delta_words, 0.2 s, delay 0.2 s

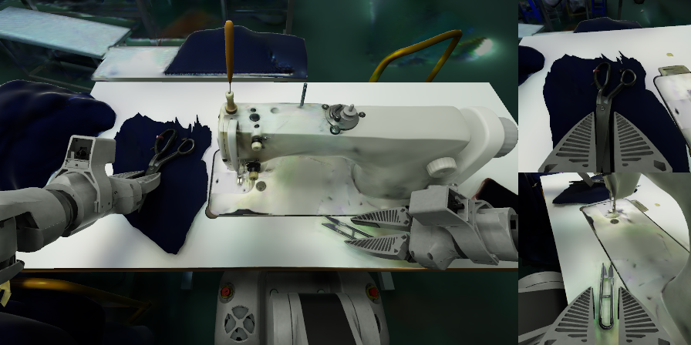R 199 510 162, -57 78 26, 41 0 91, 42. L -247 501 286, 8 77 64, 99 0 -13, 29. Camera 531, 0 86 51, 100 0 0

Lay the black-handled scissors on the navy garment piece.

R right 3 down 4 tipaway 0 open 1 L right 0 close 29
